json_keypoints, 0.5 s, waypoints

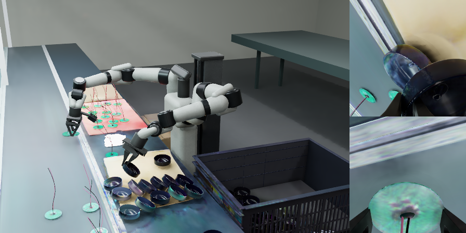R 559 -175 56, 17 -3 -98, 26 97 2, 55. L 413 342 96, 54 -3 -84, -74 46 -49, 9. Base. Camera 717 1759 822, -32 -88 -34, -94 34 0
{"right": {"points": [537.9, -171.7, 173.7, 549.0, -211.8, 55.0, 568.4, -139.0, 56.2]}, "left": {"points": [347.6, 345.5, 196.2, 402.0, 348.8, 88.3, 423.7, 335.2, 102.8]}, "base": [0.0, 0.0, 0.000]}

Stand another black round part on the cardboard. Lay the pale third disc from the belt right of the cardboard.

{"right": {"points": [536.2, -174.2, 170.8, 547.8, -210.1, 52.4, 564.5, -147.8, 52.7]}, "left": {"points": [346.2, 343.8, 195.6, 403.7, 344.5, 89.7, 418.4, 335.3, 99.6]}, "base": [-0.1, 0.0, 0.000]}
